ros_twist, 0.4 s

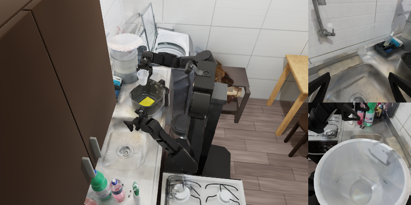R 509 -24 450, -4 86 -50, 100 7 4, 62. L 499 291 416, 90 -38 -20, -39 -92 -3, 99. Base. Camera 154 1114 1470, 16 -67 -73, -97 -24 0

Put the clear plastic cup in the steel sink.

right_twist: {linear: {x: -0.006, y: 0.096, z: 0.021}, angular: {x: -0.01, y: 0.04, z: 0.40}}
right_gripper: {position: 0.021}
left_twist: {linear: {x: 0.000, y: -0.127, z: 0.070}, angular: {x: 0.12, y: 0.14, z: -0.57}}
left_gripper: {position: 0.100}
cmd_vel: {linear: {x: 0.000, y: 0.000}, angular: {z: 0.003}}
